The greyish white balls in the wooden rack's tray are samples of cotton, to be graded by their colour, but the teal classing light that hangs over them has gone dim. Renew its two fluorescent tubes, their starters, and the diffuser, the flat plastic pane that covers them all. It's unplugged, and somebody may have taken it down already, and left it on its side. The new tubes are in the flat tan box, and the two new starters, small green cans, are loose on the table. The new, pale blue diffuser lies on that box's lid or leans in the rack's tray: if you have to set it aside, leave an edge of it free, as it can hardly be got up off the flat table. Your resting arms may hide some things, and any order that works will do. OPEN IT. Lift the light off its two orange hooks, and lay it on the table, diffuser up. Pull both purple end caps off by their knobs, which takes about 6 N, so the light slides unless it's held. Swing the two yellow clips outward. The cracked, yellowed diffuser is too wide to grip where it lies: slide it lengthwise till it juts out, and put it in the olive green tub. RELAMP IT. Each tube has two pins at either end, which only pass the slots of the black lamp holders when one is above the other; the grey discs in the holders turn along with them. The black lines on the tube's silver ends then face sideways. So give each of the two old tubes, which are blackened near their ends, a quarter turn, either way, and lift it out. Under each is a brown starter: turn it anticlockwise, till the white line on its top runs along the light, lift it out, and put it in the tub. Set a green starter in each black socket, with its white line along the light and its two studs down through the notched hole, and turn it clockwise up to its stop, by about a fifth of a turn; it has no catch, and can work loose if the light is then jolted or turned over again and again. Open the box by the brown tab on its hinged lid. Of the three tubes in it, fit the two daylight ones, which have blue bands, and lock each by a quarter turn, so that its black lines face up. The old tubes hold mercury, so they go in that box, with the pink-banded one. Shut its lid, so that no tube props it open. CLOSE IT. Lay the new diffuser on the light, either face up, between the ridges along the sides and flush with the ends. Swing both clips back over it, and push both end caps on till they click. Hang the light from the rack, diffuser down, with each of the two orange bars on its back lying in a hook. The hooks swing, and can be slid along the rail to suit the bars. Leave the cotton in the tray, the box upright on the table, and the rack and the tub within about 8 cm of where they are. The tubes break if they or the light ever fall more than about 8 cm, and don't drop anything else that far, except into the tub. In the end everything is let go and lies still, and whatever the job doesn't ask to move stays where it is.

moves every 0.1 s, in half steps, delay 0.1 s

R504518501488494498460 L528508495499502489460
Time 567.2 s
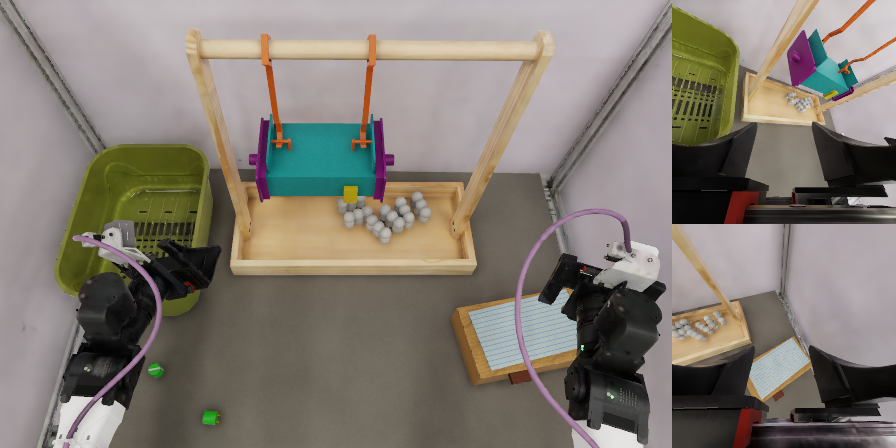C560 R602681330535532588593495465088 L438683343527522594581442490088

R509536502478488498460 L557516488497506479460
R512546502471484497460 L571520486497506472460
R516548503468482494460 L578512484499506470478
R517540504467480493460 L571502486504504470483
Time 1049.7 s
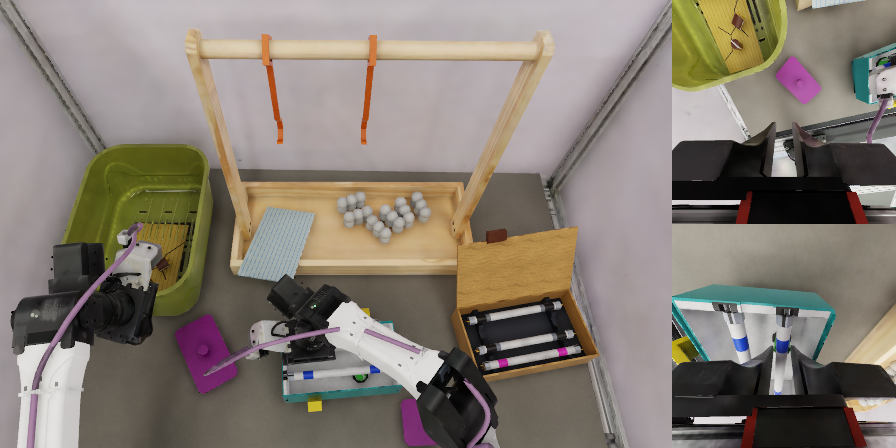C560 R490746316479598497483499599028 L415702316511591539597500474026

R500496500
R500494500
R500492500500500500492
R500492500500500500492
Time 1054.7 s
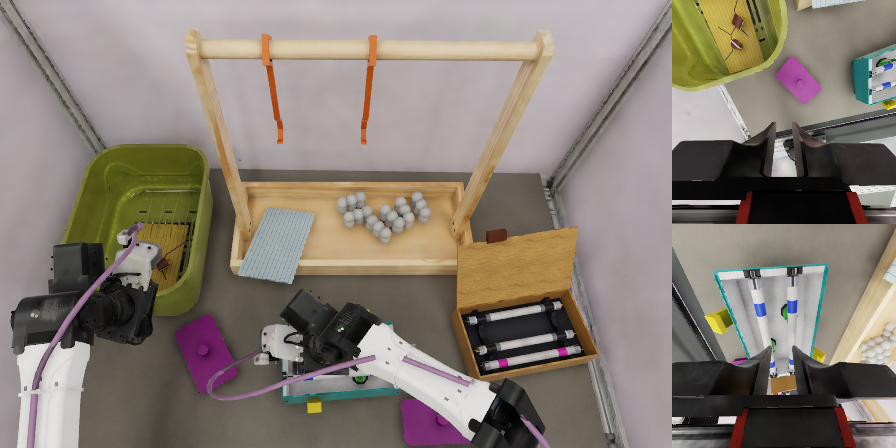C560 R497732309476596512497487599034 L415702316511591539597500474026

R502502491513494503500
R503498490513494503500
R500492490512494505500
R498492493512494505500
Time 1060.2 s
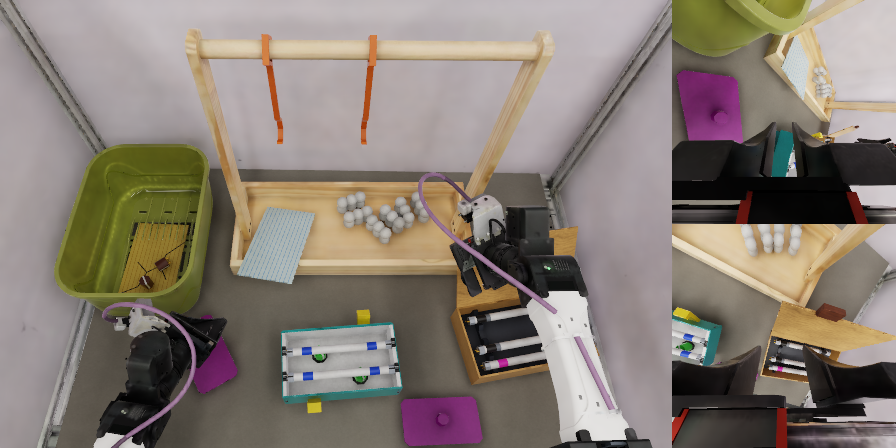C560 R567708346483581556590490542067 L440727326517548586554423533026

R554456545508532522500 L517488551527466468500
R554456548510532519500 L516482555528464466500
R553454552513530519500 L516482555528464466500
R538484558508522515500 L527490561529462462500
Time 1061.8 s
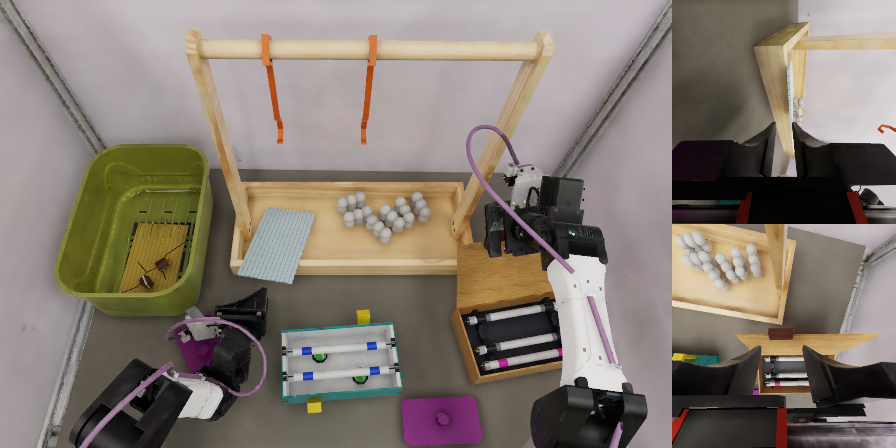C560 R580708362488577562598500519067 L457745348497532595508406532026

R501494496 L510480526512488489500
R499496494 L511482525510490491500
R499498494 L511484525510490491500
R501504496 L506484521509492492500
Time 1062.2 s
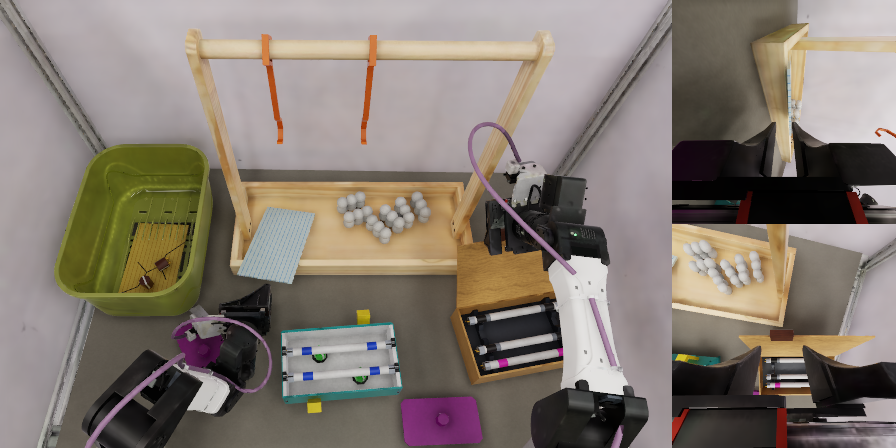C560 R580706363488576564598500519067 L459745350496530595504405531026

R503506497 L504484517508492494500
R503508497 L503480513509494495500
R500508497 L503480513509494495500
R500508497 L504480511508494496500
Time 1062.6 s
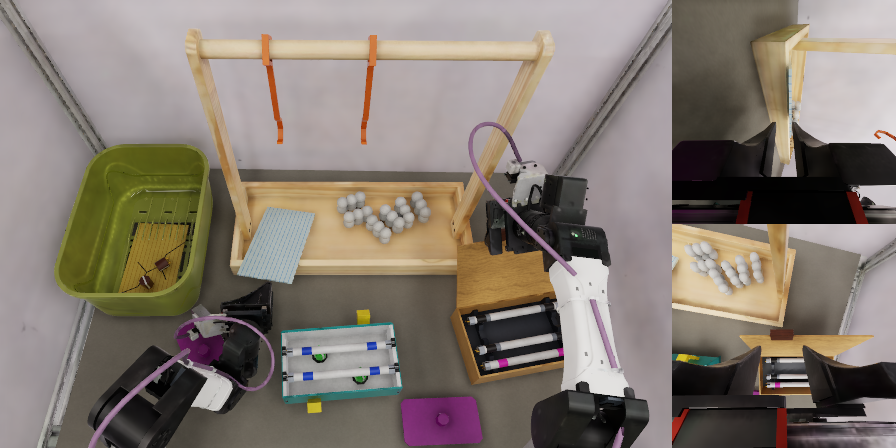C560 R580705363488576564598500519067 L459746351495530595503405530026

R500508497 L502480510508494496500
R500508497 L502482510508496496500
R500508497 L498488506504496498500
R500508497 L497496503
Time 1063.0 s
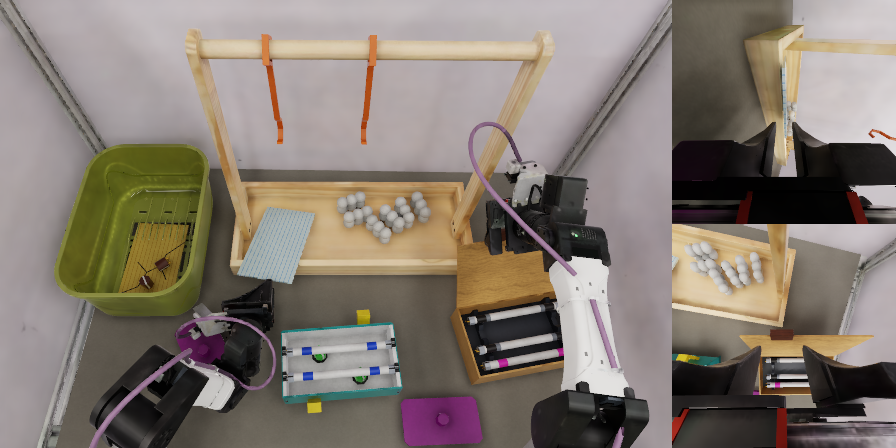C560 R580706363488576564598500519067 L460744352493527596501404527026

R503508497
R501506498
R501504498
hold
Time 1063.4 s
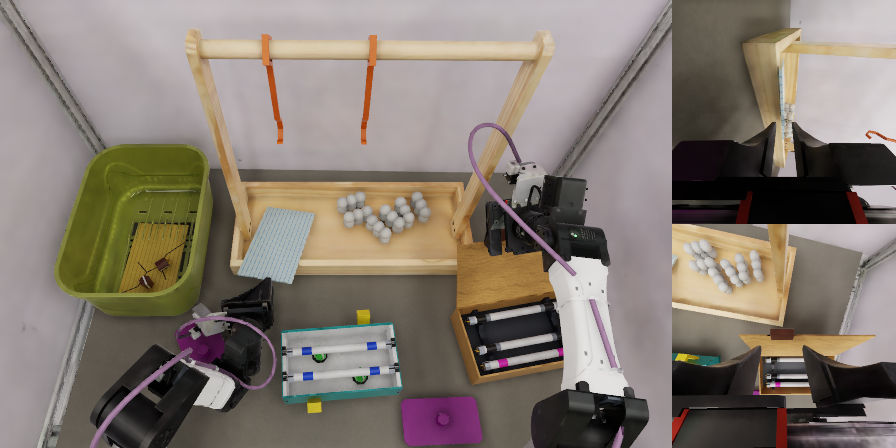C560 R580706362488576564598500519068 L459743353492526596500404526026

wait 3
R497514516501500498500 L500506513
R497522529503500500500 L498508524500504500500
R497524532 L498508527
R497534534 L498514524
R496542530497500500500 L495510525
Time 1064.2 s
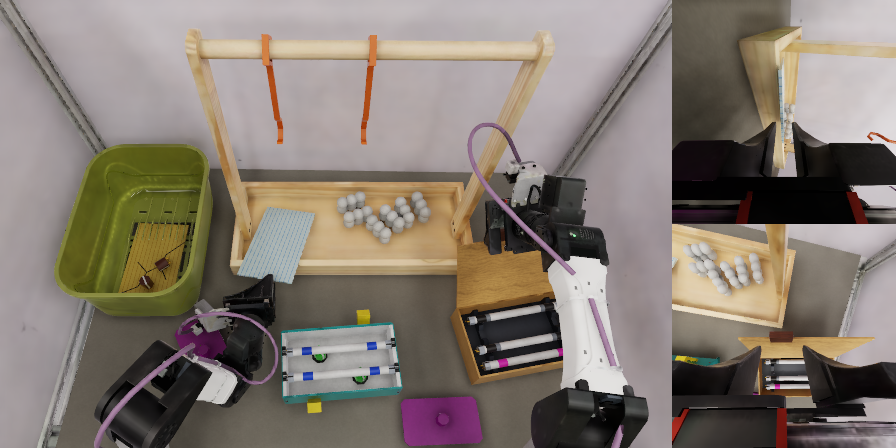C560 R580707364488575565598500519067 L460744355492527596500404527026

R494546526 L498504524
R492540525 L499502523
R493528520 L499502520
R494520516 L497502519502502501500
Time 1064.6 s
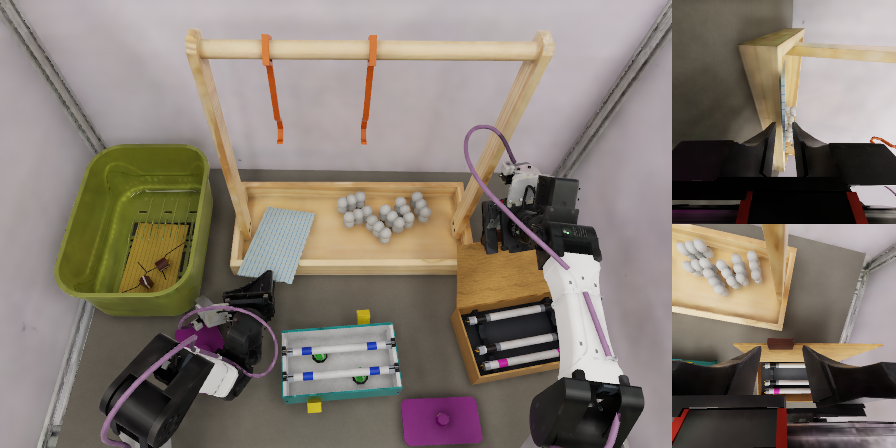C560 R580711366487576564598500519068 L459746358493527596499404527026

R496516515 L496502520
R497516513 L495504522
R497516513 L493506518
R497516513 L494506513
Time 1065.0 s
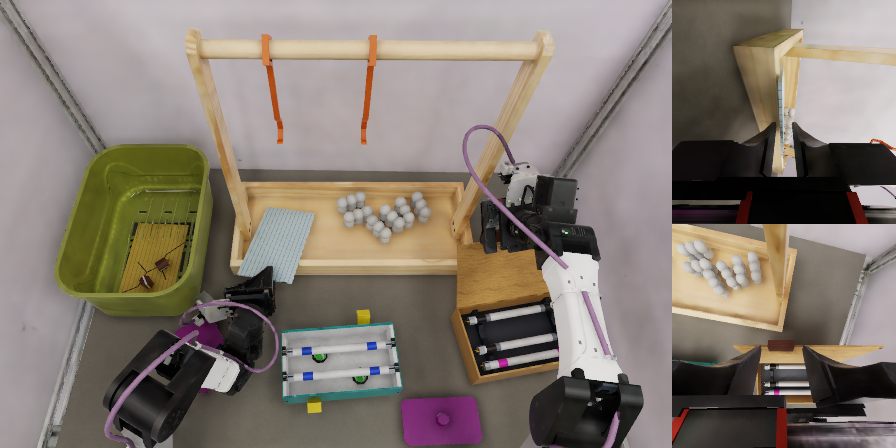C560 R580711366487576564598500519067 L459745361492526596498404526026

R497516510 L496506507
R499510507 L499504504
R500504503 L497506503
R502504501 L497504503
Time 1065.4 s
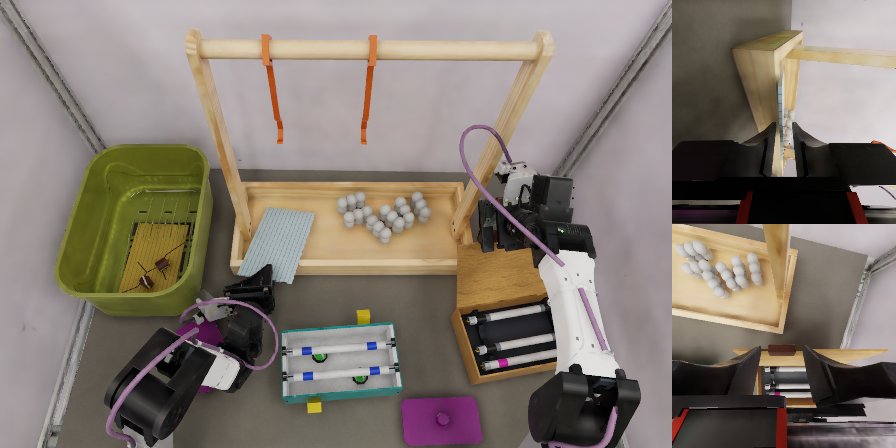C560 R579713368487576564598500519067 L459746362492526596498404526026

L497504503
L497504503
hold
hold
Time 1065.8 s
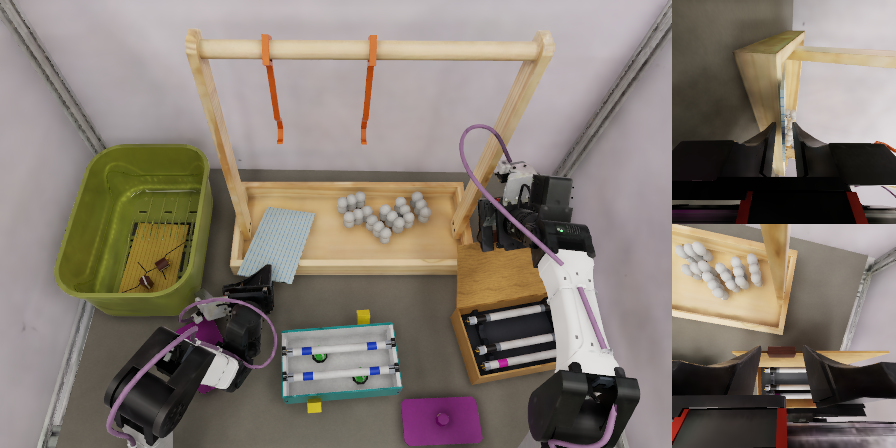C560 R579713368487576564598500519067 L458747362492527596500404527026

L502494501
L502494501
L500496500
hold
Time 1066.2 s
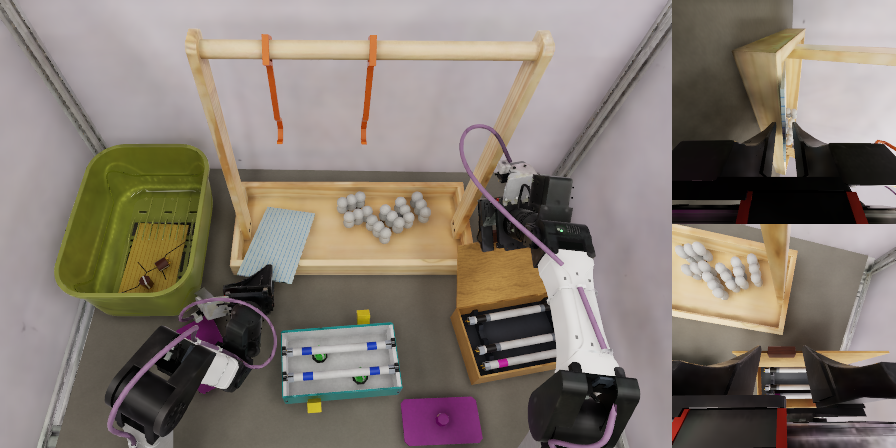C560 R579713368487576564598500519067 L459747362493527596500404527026

hold
hold
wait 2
R500500497498500499495
R500500497497500500495
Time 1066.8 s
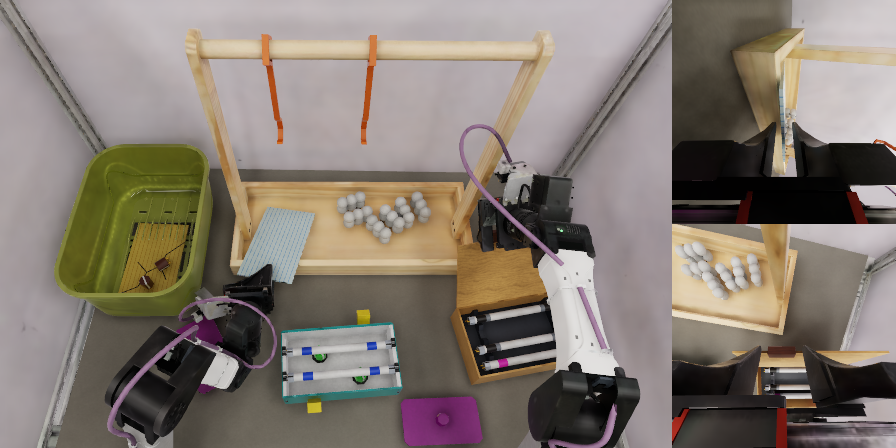C560 R579713368487576564598500519067 L459746362493527596500404527026

R500500497497500500495
R503500497498500499494
R501500496498500499495
R500500497497500500494
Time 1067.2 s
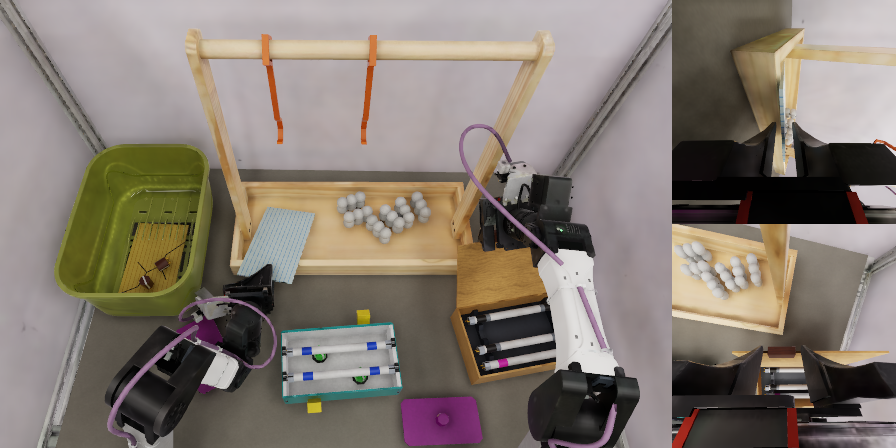C560 R579713368488576564598500519060 L459746362493527596500404527026

R500500497497500500494
R500500497497500500495
R500502497500500500494
R500502497500500500494
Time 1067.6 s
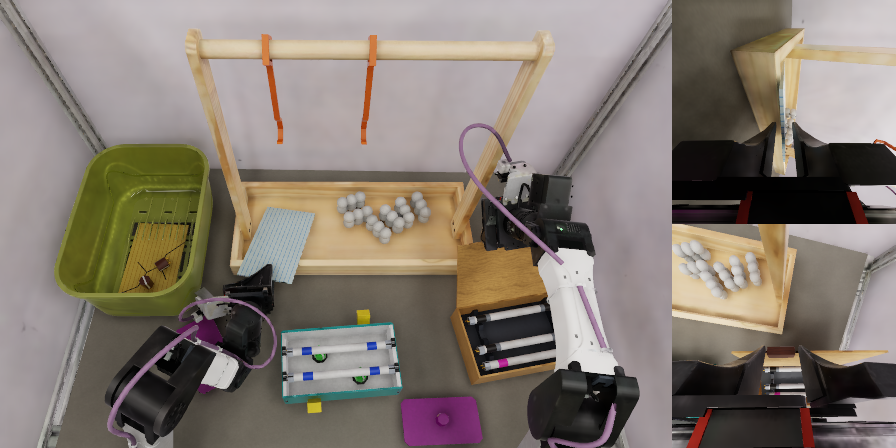C560 R579713368488576563598500518054 L459746362493527596500404527026

R500502497500500500495
R500502497500500500494
R500502497500500500494
R500502497500500500494
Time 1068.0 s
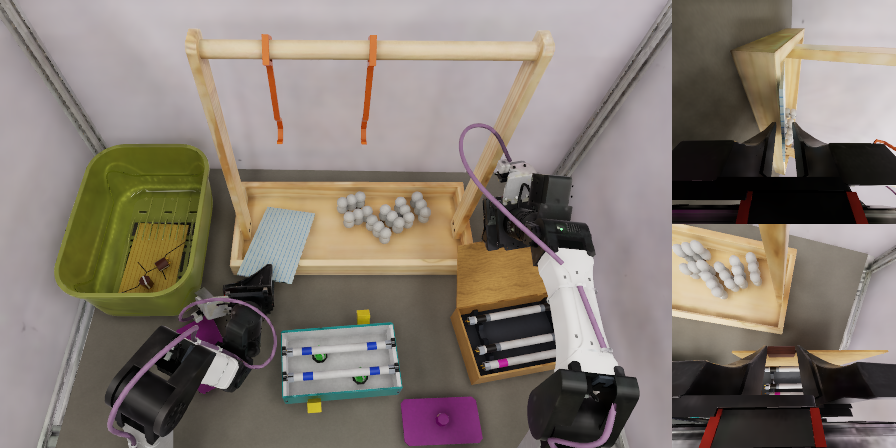C560 R579713368488576563598500519047 L459746362493527596500404527026

R500502497500500500494
R500502497500500500494
R500502497500500500494
R500502497500500500494
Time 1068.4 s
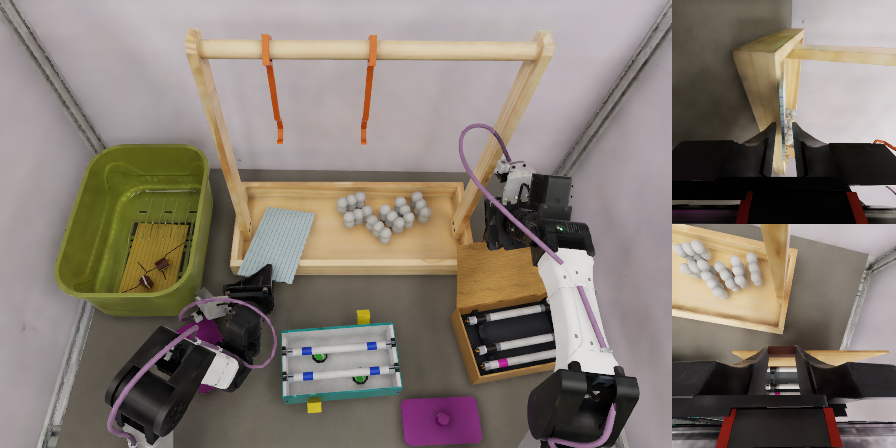C560 R579713368488576563598500519040 L459746362493526596500404527026

R500502497500500500495
R501502498500500500495
R501502498500500500507 L500500500500500500495
L500500500500500500495
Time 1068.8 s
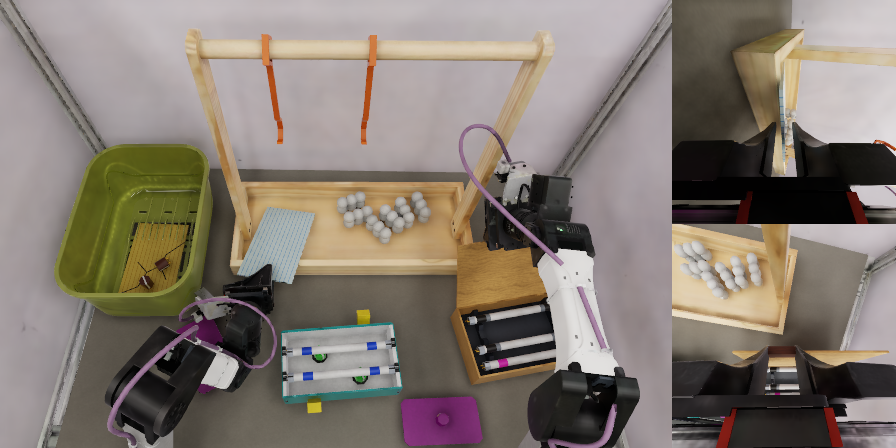C560 R579713368488576564598500519040 L459746362493526596500404527026

L500500500500500500494
L500500500500500500494
L500500500500500500495
L500500500500500500494
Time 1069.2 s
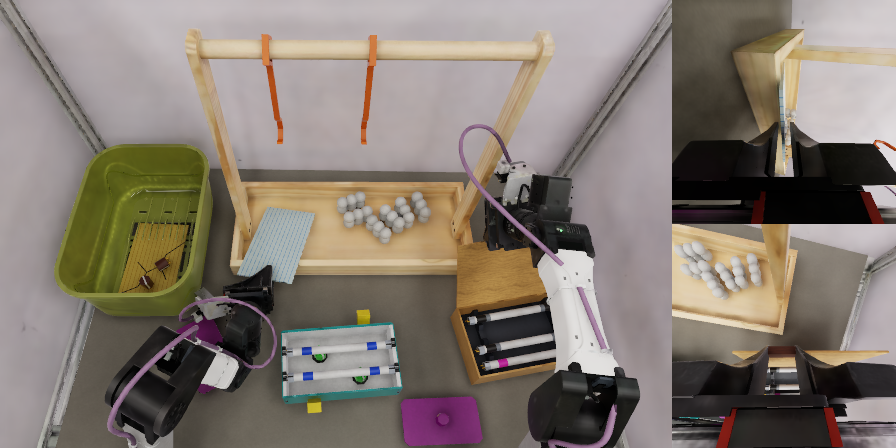C560 R579713368488576564598500519040 L459746362493526596500404527018

L500500500500500500494
L500500500500500500494
L500500500500500500495
L500500500500500500495
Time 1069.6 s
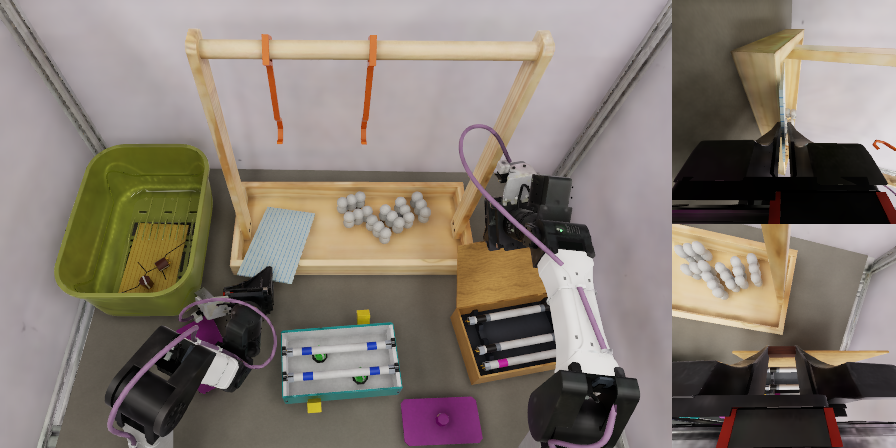C560 R579713368488576564598500519040 L459746362493526596500404527009

L500500500500500500495
L500500500500500500495
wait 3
L498494496495500503507
L497490495491500505500
L498460496495500503500
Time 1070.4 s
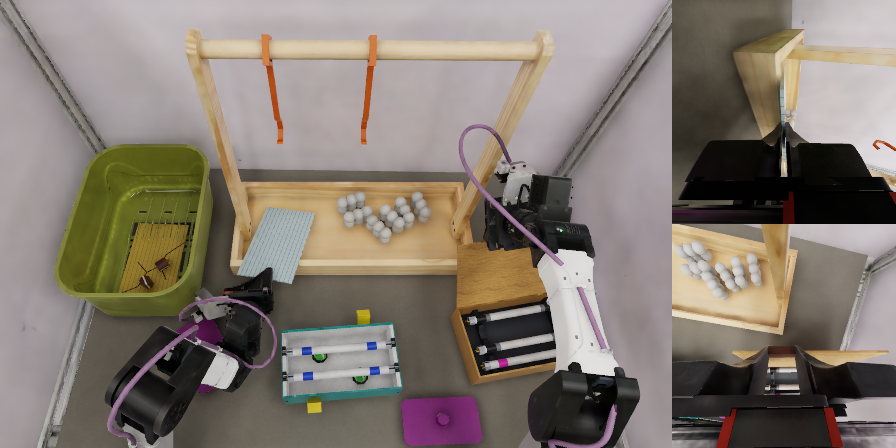C560 R579713368488576564598500519040 L459746362493527596500404527004

L500432500500500500500
L502428504
L503440505505500497500
L505460507505500497500
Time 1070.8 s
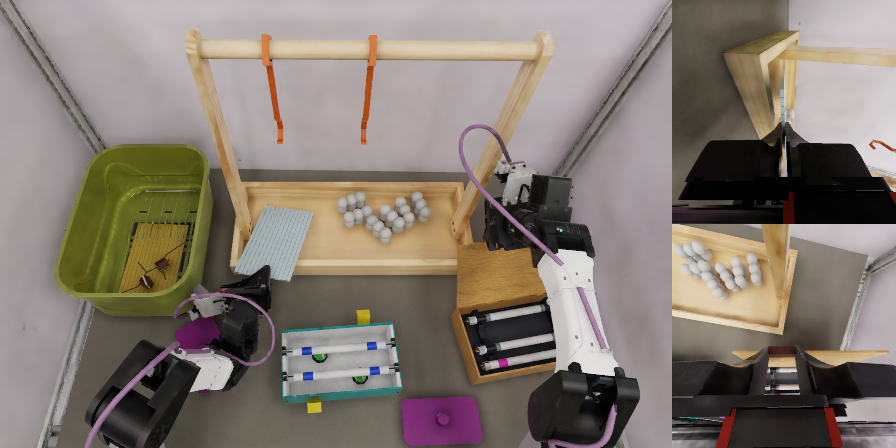C560 R579713368488576564598500519040 L458740361493529595501404529004

L503478505
L503480505
R506496468490500500500 L505476507505500497500
R511492439483500499500 L505474507507500498500
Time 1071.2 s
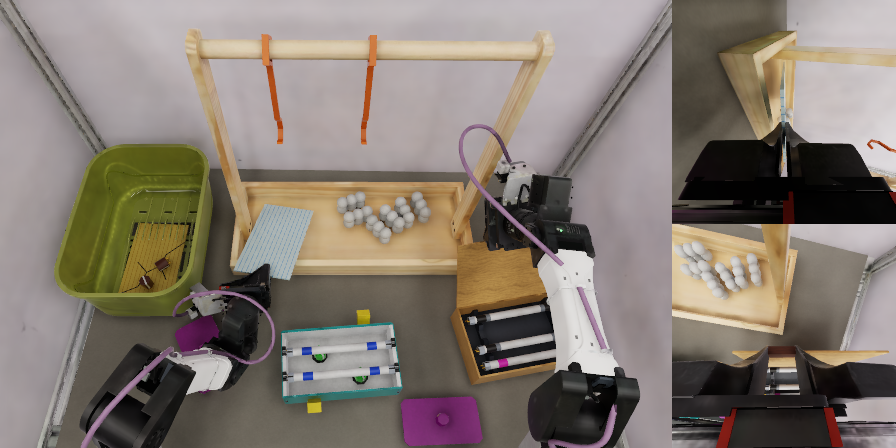C560 R579713368488576564598500519040 L458740361493529595502405530004

R510492441483500499500 L504474508507500498500
R512484419478498498500 L502474507507500498500
R515482406476498498500 L502478507505500497500
R518484390474498497500 L503486503
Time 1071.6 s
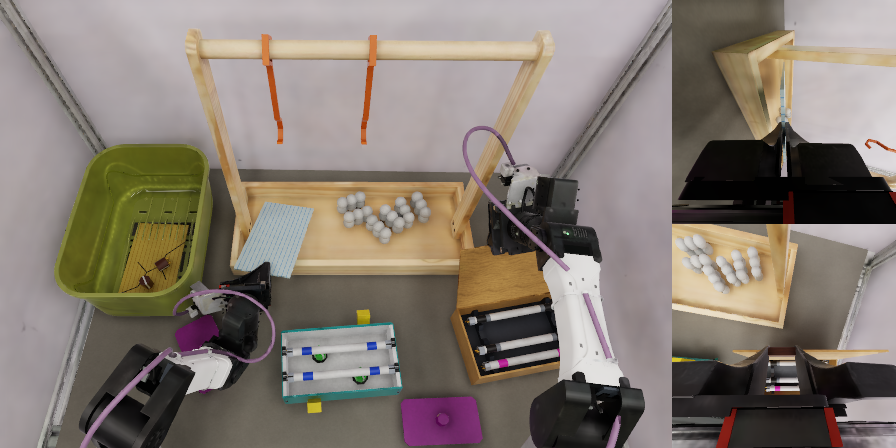C560 R580709362488578562598500519040 L458737362493528596501404528004

R520486379473498495500 L502494501
R518496400475500495500
R518504403477498496500
R517508408480498496500
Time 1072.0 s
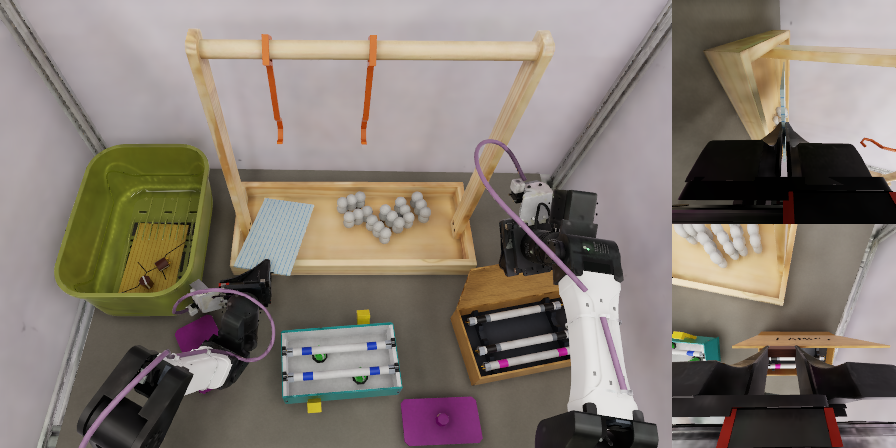C560 R582707349489583555598500519040 L458736362493527596501404527004

R513506428484498497500
R517512420484498497500
R519514424485498496500
R513510443493498496500
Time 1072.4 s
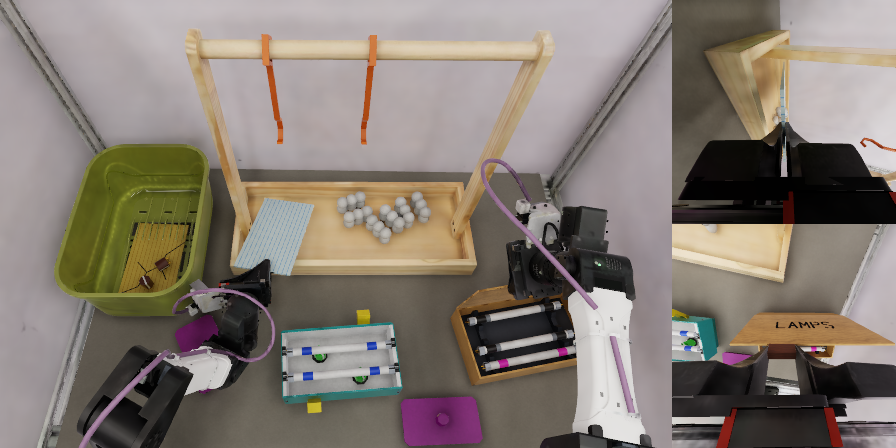C560 R585708336490588546598500520040 L458736362493527596501404527004

R515516442493498496500
R516520446495500496500
R513514459
R515520460501500496500
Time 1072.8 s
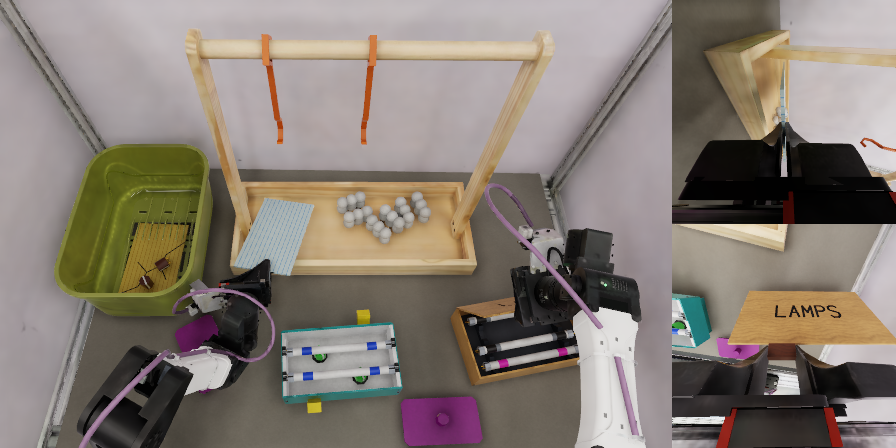C560 R587713324492592538598501520040 L458736362493527596501404527004

R515522463502500494500
R515516473504500495500
R516524474504500495500
R516530477504500495500
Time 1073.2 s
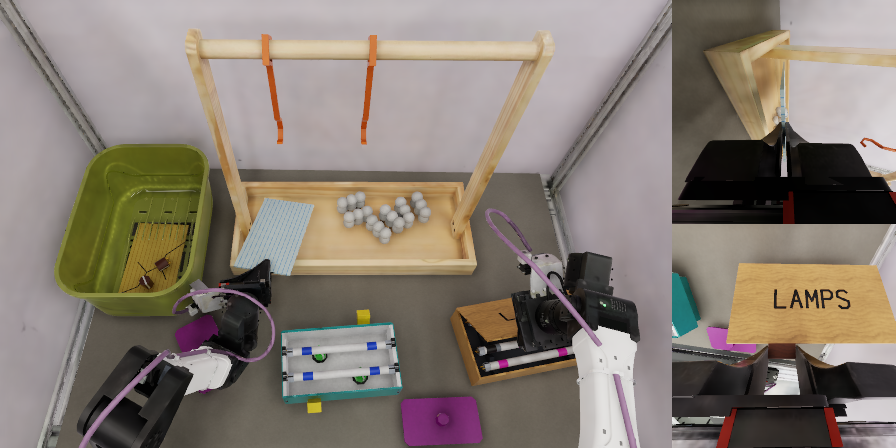C560 R589720314493595531598501520040 L458736362493527596501404527004

R515528482505500494500
R517536486505502494500
R517542488504502493500
R516538493505502494500
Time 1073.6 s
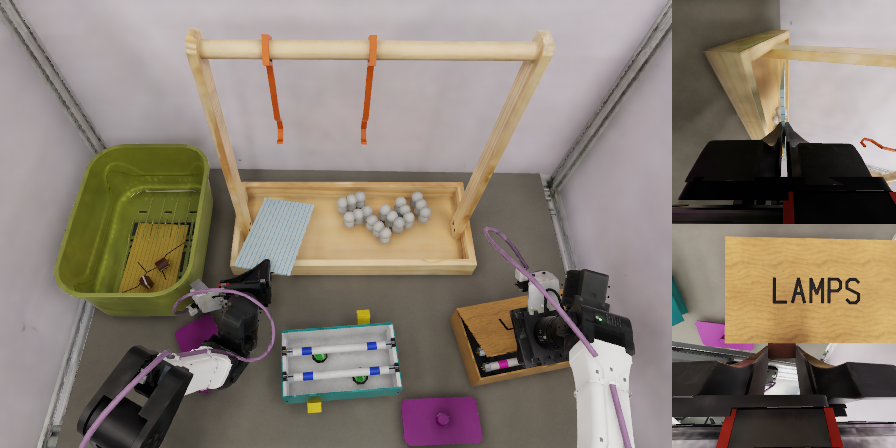C560 R590728308494596528598500520040 L458736362493527596500404527004

R517546496502502494500
R516548500502502494500
R514554502499502494500
R513554506499502494500
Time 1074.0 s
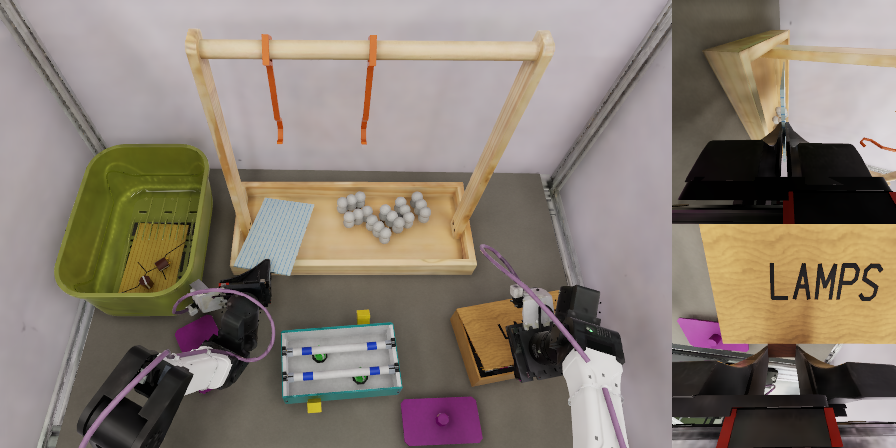C560 R591737304495597523598501520040 L458736362493527596500404527004

R507552504495502496500
R503556500491502498500
R502538504
R502520507
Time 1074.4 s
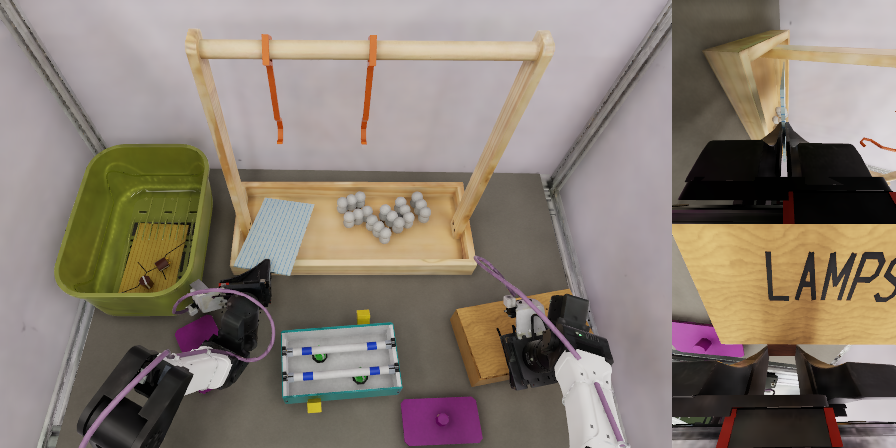C560 R591747301495598518598501520040 L458736362493527596500404527004

R502504510
R502500510
R502500510
R502500510
R502500510
R502500510504502498528
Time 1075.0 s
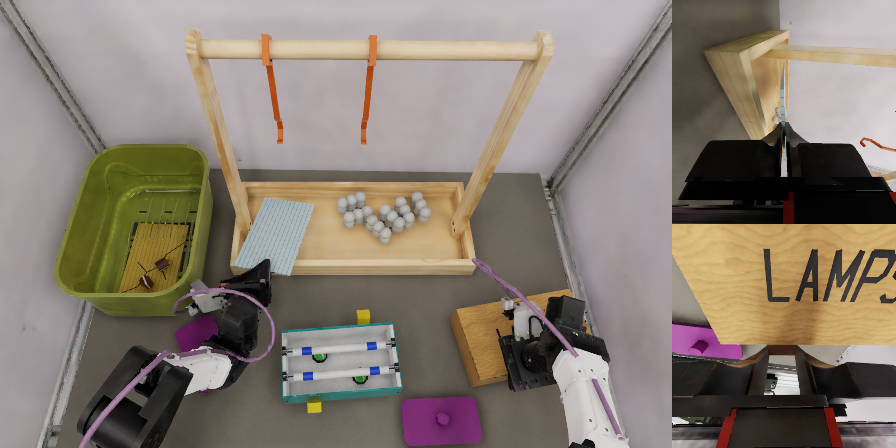C560 R591748301495598517598501520040 L458736362493527596500404527004

R502498510504502498528
R502496510506502499522
R503496513
R503496513
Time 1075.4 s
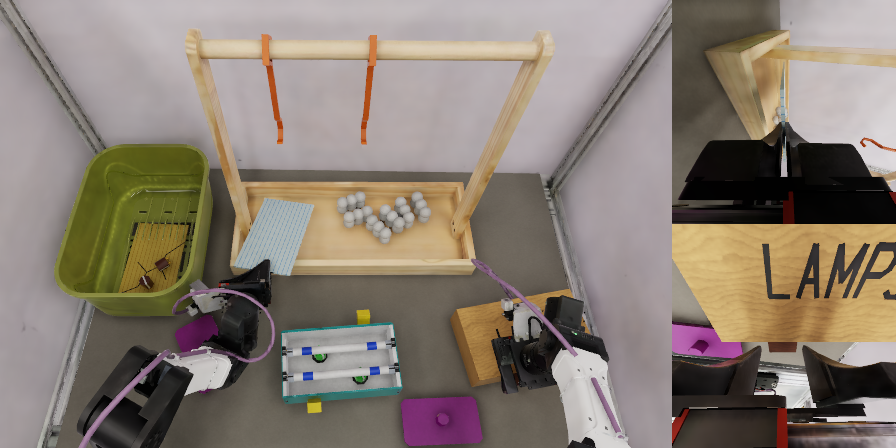C560 R591748301496599515598501519067 L458736362493527596500404527004

R503496513
R504496511
R505482504503500500500
R504470495
R503460490499500502500
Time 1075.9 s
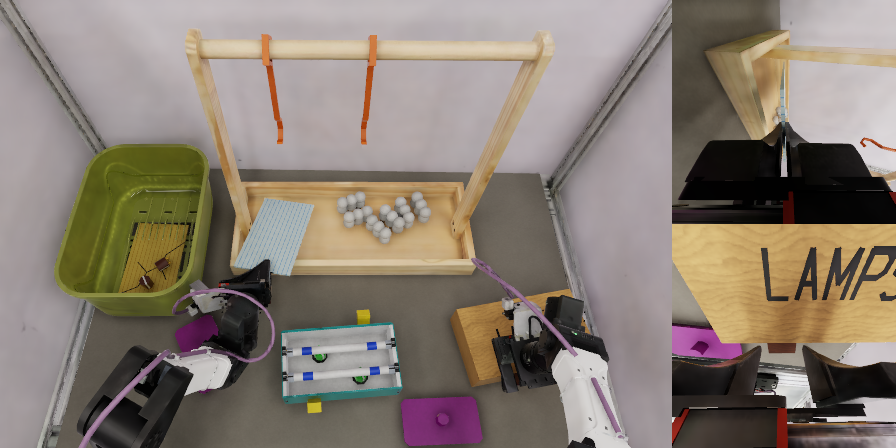C560 R591748301496599516598501518067 L458736362493527596500404527004

R504458493
R504456498
R504462498503500500500
R504464498
